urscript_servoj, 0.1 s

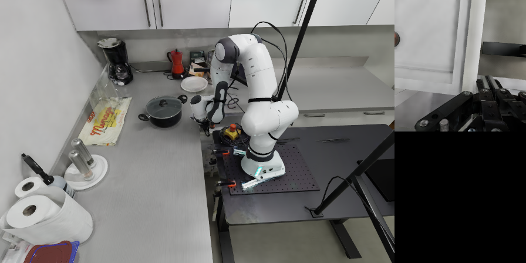R joints -69 39 7 -134 -68 159 1, 201 -356 -44, -27 -8 -96, -8 100 -6, 0. Camera 347 608 983, -5 -70 -72, -100 7 0
servoj([-1.1966, 0.6849, 0.1169, -2.3429, -1.1794, 2.7689, 0.0188])
rq_move(255)

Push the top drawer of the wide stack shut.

servoj([-1.1518, 0.7585, 0.0491, -2.2298, -1.3054, 2.7466, -0.0162])
